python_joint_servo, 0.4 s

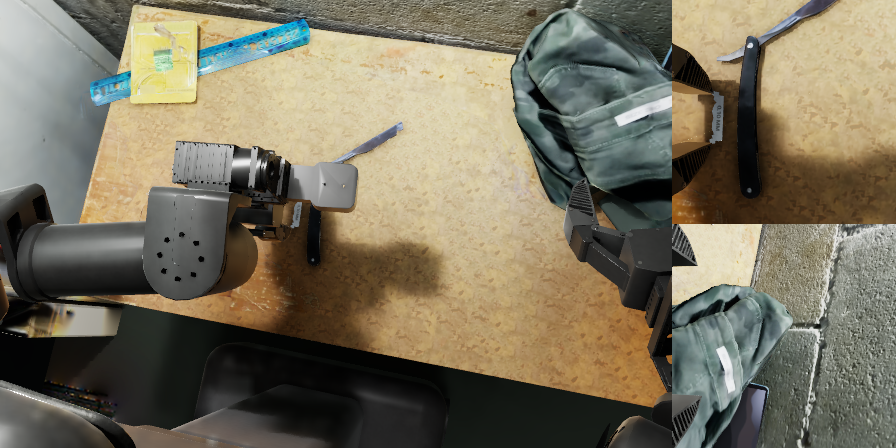R joints 24 -14 -29 -153 -7 70 38, 375 -333 225, 80 21 -56, 26 -97 1, 94. L joints -33 21 -78 -107 -66 83 -98, 308 47 23, 0 -3 -100, -100 -9 0, 41. Camera 187 -159 855, 14 15 -98, 20 -97 -13
right.servo_j([0.424, -0.251, -0.513, -2.675, -0.116, 1.217, 0.658])
right.gripper.move(0.094)
left.servo_j([-0.570, 0.375, -1.359, -1.875, -1.151, 1.443, -1.703])
left.gripper.move(0.041)

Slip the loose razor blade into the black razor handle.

left.servo_j([-0.568, 0.354, -1.361, -1.844, -1.145, 1.439, -1.690])
left.gripper.move(0.035)
